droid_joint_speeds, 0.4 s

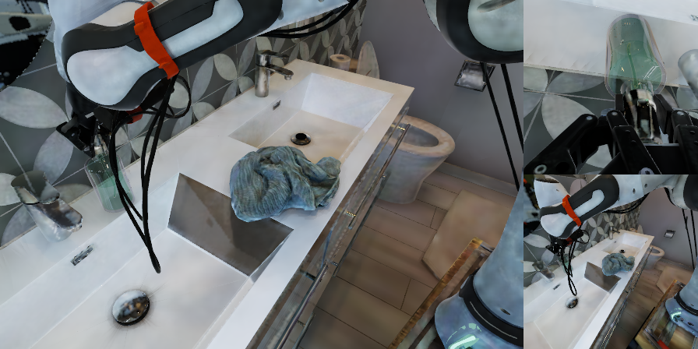R joints 30 26 4 -89 -7 135 12, 649 414 154, 30 15 -94, -45 89 0, 31. Camera 61 493 518, 58 -49 -65, -64 -77 1

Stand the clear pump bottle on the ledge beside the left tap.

[-0.01, 0.02, 0.01, -0.07, -0.01, 0.10, 0.00, 1.00]
